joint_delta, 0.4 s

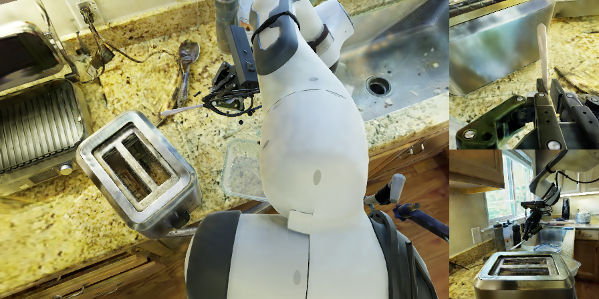R joints -14 25 -12 -95 51 93 50, 615 -62 207, 4 77 -64, 100 -4 2, 12. Camera 216 6 883, 37 -10 -92, -26 -97 0

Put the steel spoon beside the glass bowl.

R459608503622486426465490
